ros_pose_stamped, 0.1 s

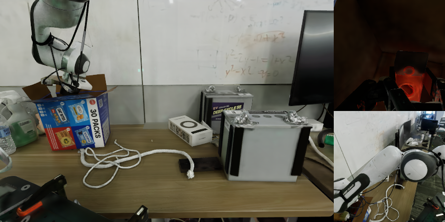R 471 514 130, -31 26 -91, 68 73 -3, 45. Camera 11 -261 424, 84 43 -33, 45 -89 -2
pose: {position: {x: 0.4714, y: 0.5144, z: 0.1300}, orientation: {x: -0.362, y: -0.908, z: -0.064, w: 0.198}}
gripper: {position: 0.0445}

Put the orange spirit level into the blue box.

pose: {position: {x: 0.4756, y: 0.5178, z: 0.1154}, orientation: {x: -0.359, y: -0.916, z: -0.065, w: 0.168}}
gripper: {position: 0.0044}
